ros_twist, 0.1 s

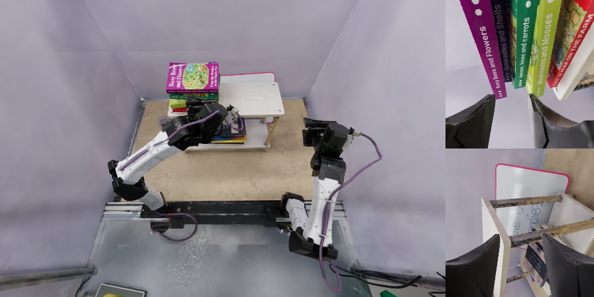R 263 -339 356, 90 -24 -37, -41 -16 -90, 48. L 297 113 451, 96 14 -26, -26 -1 -97, 39. Camera -176 -3 952, 49 1 -87, 0 -100 -1

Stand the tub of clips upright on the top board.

right_twist: {linear: {x: 0.000, y: 0.000, z: 0.000}, angular: {x: 0.00, y: 0.00, z: 0.00}}
right_gripper: {position: 0.048}
left_twist: {linear: {x: -0.028, y: 0.136, z: -0.028}, angular: {x: -0.40, y: 0.00, z: 0.05}}
left_gripper: {position: 0.045}
